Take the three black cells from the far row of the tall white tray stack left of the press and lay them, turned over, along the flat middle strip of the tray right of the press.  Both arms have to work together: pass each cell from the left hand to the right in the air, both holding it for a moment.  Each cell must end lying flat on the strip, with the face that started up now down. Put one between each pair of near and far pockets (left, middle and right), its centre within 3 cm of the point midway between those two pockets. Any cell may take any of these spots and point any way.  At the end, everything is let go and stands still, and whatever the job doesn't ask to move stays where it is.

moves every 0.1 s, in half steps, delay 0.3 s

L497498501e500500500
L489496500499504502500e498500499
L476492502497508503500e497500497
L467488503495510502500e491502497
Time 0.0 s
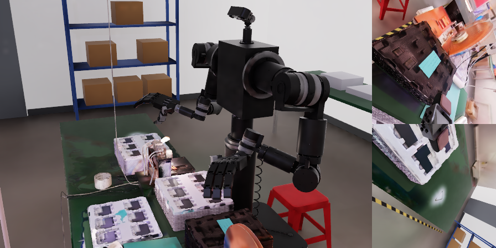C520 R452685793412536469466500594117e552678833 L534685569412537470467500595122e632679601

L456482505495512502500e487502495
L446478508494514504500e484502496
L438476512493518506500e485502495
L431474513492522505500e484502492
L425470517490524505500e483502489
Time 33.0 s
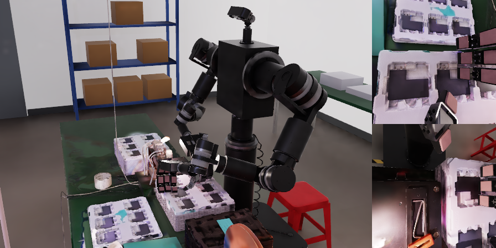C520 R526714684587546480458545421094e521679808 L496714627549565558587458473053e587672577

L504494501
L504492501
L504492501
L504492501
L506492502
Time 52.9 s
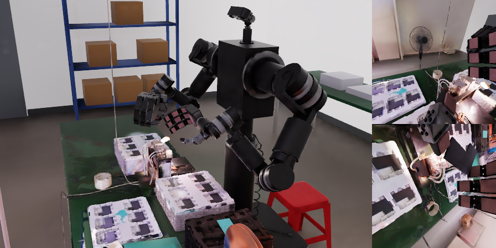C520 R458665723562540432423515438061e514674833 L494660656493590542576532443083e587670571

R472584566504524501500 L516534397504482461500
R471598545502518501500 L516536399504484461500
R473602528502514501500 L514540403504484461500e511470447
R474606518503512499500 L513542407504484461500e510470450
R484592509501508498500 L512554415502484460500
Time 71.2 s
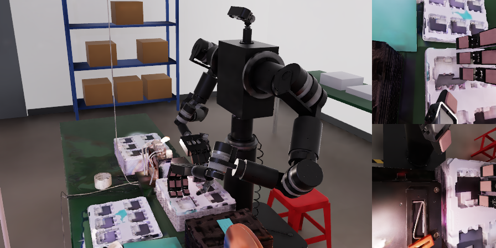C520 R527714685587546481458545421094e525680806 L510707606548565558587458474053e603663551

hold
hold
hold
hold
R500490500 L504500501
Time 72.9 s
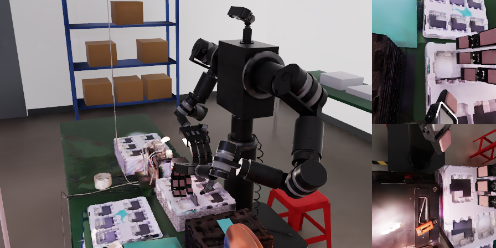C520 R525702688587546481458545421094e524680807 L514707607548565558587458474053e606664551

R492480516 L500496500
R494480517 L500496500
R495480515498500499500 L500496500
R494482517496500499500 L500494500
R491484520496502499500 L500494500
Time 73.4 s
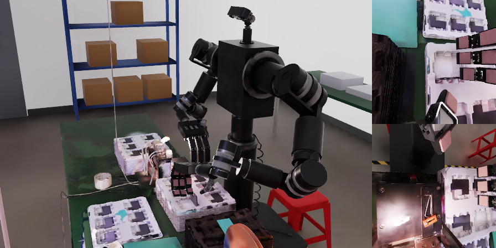C520 R523697693587546479458544421094e523679811 L514706607548565558587458474053e606663551

R491484520 L500494500
R492484521496502501500 L500494500
R492484521 L500494500
R492484521 L500494500
R491484520496502499500 L500494500
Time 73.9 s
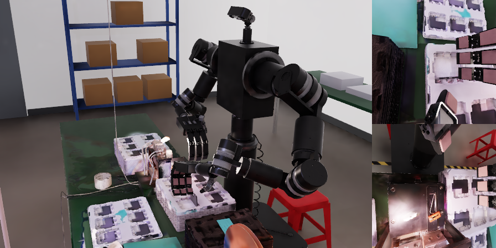C520 R521692698587544477457542420094e522679816 L514705607548565558587458474053e606663551

R491484520 L499498502499496502500
R490486522497502501500 L497500501501494504500
R488486521496502501500 L500502500502496507500
R491486520 L500502500502496507500
R491486520498500499500e509500512 L501502503501494504500
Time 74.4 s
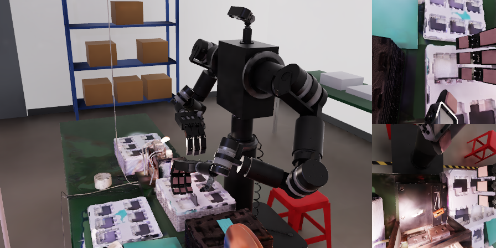C520 R519687704586544475456540419094e522679822 L513704607547566559588459476053e607663550

R488486521496502501500e512500513 L499502502501494504500
R491486520 L499504502502494507500
R491488520498502499500 L499504502502494507500
R486486520 L501506503501496504500
R486488520496500499500 L501506503501496504500
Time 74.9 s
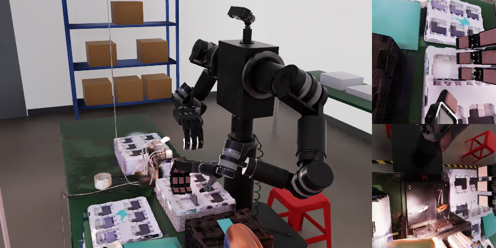C520 R516684709586543472455537419094e522678827 L513704607539568562592465480053e612664552

R486488520 L499504502502494507500
R488488521498502499500e508498514 L500504500502494507500
R488488521e511498510 L502506501501494504500
R488486521496502499500 L499506502501494504500
R484488520 L499506502502496507500
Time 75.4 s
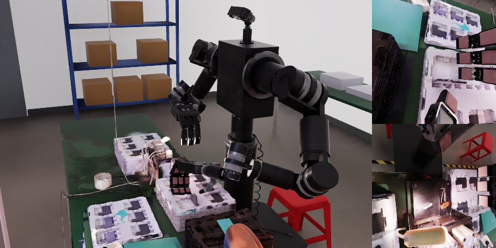C520 R513680715586541471455535418094e521677832 L512706607531570564595471485053e618666554

R484490520 L499506502502496507500
R484488520497502501500 L501508503501494504500
R484488520 L501508503501494504500
R486490520498500499500 L499506502502494507500
R486490520e505498508 L499506504502494507500
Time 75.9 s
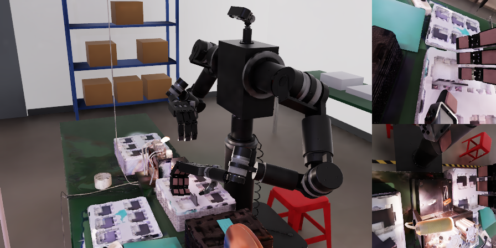C520 R509677721586540469454534418094e521676836 L512707607524571566597477490053e623667556

R484490520498502499500e506498507 L501508504502494505500
R485488518 L499508502502496505490
R484490520497502501500 L499510502501496504490
R484490520 L497510501500494506500
R484490520498500499500 L497510501502494507500
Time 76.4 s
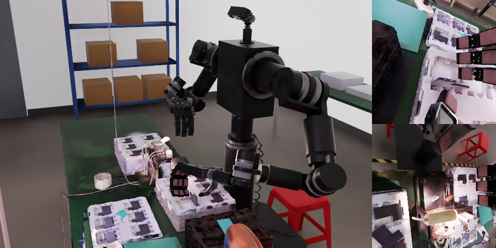C520 R505674726586540467454532418094e521675839 L511709608516572568598483495048e628668559

R484488520 L499510502502494505500
R484488520498502499500 L499510502502494505500
R485490518 L499510504502494505500
R485492518498500499500 L499504502501498503486
R482490519496500499500e502498505 L500500500500500500486
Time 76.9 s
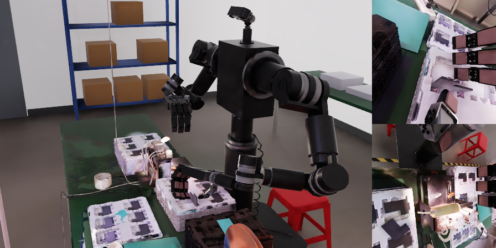C520 R501671732585539466453531417094e520673843 L510712608507572569599490500043e632669563

R484488520e504498506
R484488520497502501500
R489494513
R497498503 L499502502504508489494
L499504502508516477494
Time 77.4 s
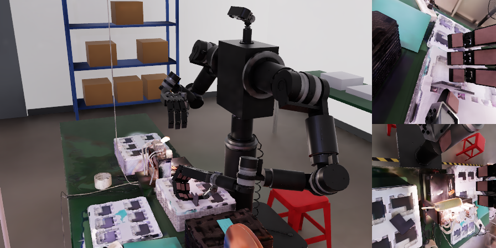C520 R496669737585538465453529417094e519672846 L510713608505572569600491502029e632669564

L494502498507516475494
L494502498507516475493
L492500497506516477496
L496502499507516475494
L498502499507518475494
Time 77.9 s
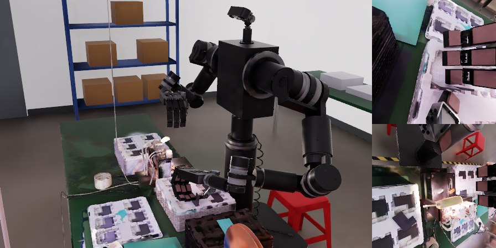C520 R496668738585538464452528417094e519671847 L511714609525565572596474490015e621668559

L496502501509516476493
L496502501509516476500
L497500501507516475500e422480491
L497490501503508486500e459484489
L496482499
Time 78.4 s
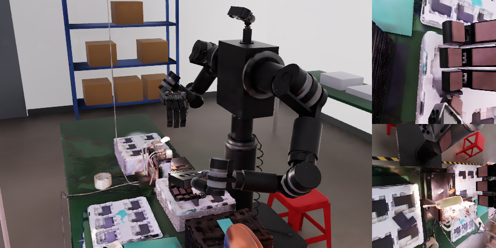C520 R496668738585538464452528417094e519671847 L511715609551549570583452472000e603666555

L501484498
L500484500
Re507504492 L498486499
Re508504490 L498488499
L500488500
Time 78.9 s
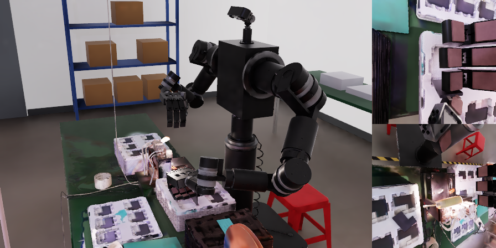C520 R496668738585538464452528417094e519671847 L511712609559542568577446467000e594663553

L500488500
L498490499
L499492497
L501492498
L500492500
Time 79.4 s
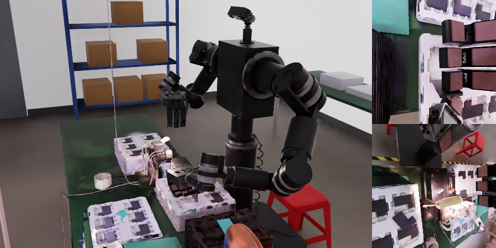C520 R496668738585538464452528417094e519672846 L511709609559542568577446467000e594662552

L500494500
L500494500
L500494500
L498496499
L498496499
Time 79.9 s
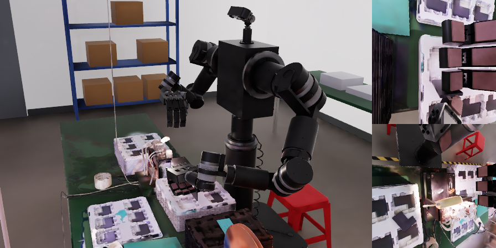C520 R496668738585538464452528417094e520672846 L511707609559542568577446467000e594662552

L500494500
L500494500
L500496500
L500496500
L498496499
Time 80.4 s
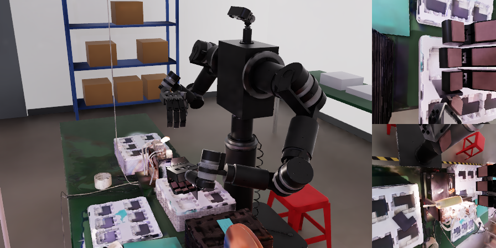C520 R496668738585538464452528417094e520672846 L511706609559542568577446467000e594662551

Re507504492 L498496499
Re508504490 L500494500
L500496500
hold
hold
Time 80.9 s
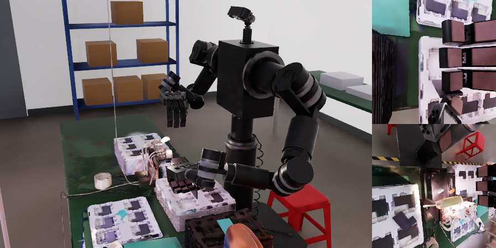C520 R496668738585538464452528417094e520672845 L511704609559542568577446467000e594661551

hold
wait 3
R473492492498502499500 L488460532497506520500
R444484484496502499500 L477422562494510538500
R437480481494502500500 L476416570494512540500
R435480480 L476414572493512542500
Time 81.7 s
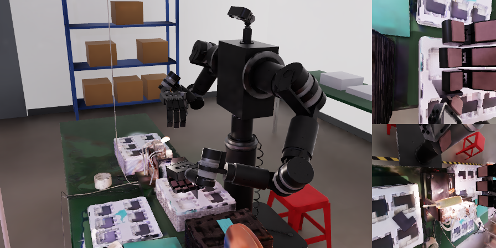C520 R494668738585538464452528417094e519672844 L510702610558545568579449466000e594661551

R437480479496502499500 L475418574493512542500
R437478479494502500500 L473424575493512542500
R443480471 L468432576493512542500
R448482462496502501500 L467440578493512542500e463500520
R454484456494502500500 L466448581493512542500e461500524
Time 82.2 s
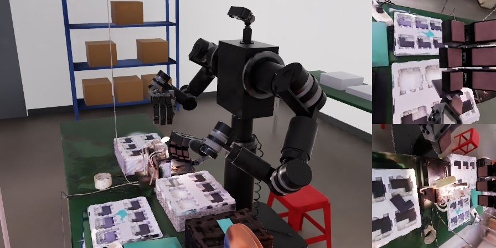C520 R477663733585536460450525417094e507671835 L503680630542570558589481459000e592663555

R461486450494502498500 L464456581491514542500
R467486443494502500500 L461466584493514542500
R473488439 L458472585493512542500
R486490433496500499500 L458480585494512540500
R496492430 L458482587494512540500
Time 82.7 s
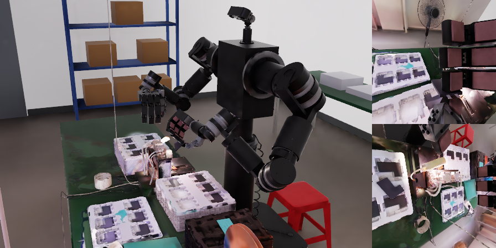C520 R464659721584533457449521417094e497669824 L492665651514586549585515449000e582664563

R500496436496502499500 L458484587494512540500
R500496441 L457486589494512540500
R501496445497500501500 L463490572495510532500e462490533
R500494447 L472492560495510526500e466488524
R500498472 L485496531497504514500
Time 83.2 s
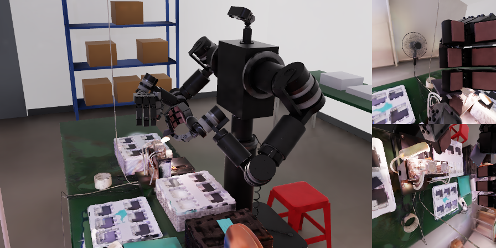C520 R461657703583531454448518417094e493668811 L480659674482589542565543438000e572665576

R500500494 L499500508
hold
hold
hold
R524504487497500501500
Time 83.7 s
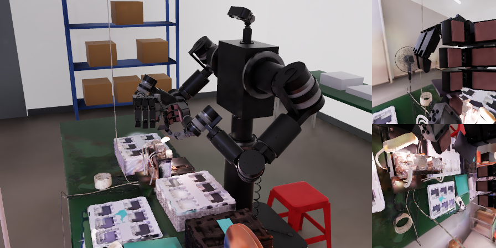C520 R461657695583531454447517417094e493667805 L474657684470586541555551434000e567664581

R548508473496498505500
R543512475
R532512482
R519506488
R508504490
R502502494500500500468
R501500498500500500468
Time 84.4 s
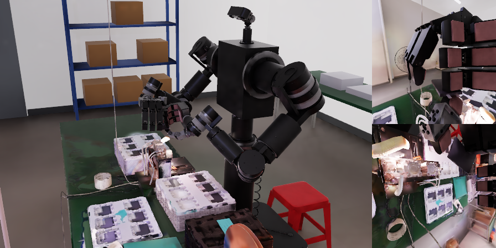C520 R470659690583532454448515416094e498670803 L474658684470586541555551434000e567664581

hold
hold
hold
hold
hold
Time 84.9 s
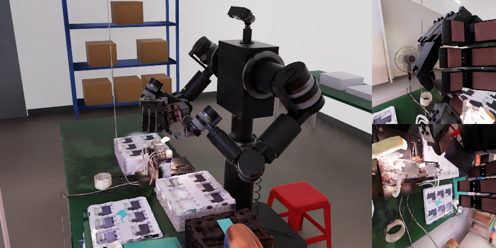C520 R470659689583532454448515416062e499670802 L475658684470586541555551434000e567664581

hold
hold
L504500499500500500514
L509498499500500500510
R500500500 L500500500
R500500500 L500500500
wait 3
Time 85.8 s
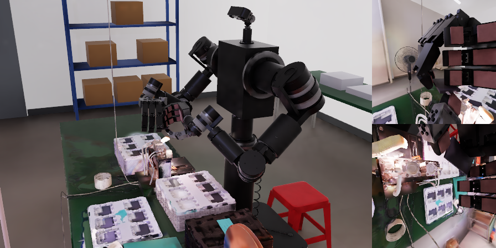C520 R470659689583532454448515416062e499670802 L475657684470586541555551434010e568665581

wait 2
L504500499
L509498499
L515498499
L520498499
L527496497500500500508
L531496496500500500508
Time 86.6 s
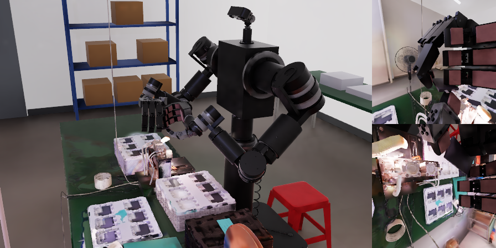C520 R470659689583532454448515416062e498670802 L477657684470586541555551434011e569665580

L531496496500500500513
L533494497500500500512
R472498541502508501500 L543484486500500500520
R444496584503514503500 L551474476500500500517
R449508605503520503500 L527500456506496483522
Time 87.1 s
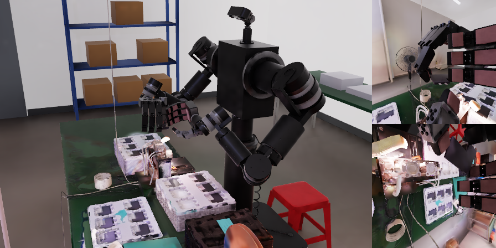C520 R470659689583532454448515416062e499670804 L485656683470586541555551434029e573667578

R463518612503524503500 L503526439512492466517
R472528618505524504500 L498532435514490462522
R473528620507526505500 L498534435514490461516
R474530618507526505500 L499534434514490461500
R473530616505524504500 L497532433514488462500
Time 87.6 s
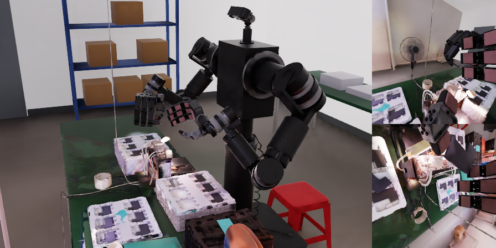C520 R458661713573536442434515426062e504672821 L492656672484587546566544439072e581668572

R473536614506524502500 L496532435514488462500
R471540613506526502500 L498534435514490461500
R470550606505526504500 L497538437514490461500
R468560599505524504500e562484552 L496540441514490462500
R465578583504520501500e546490532 L496546445514490462500
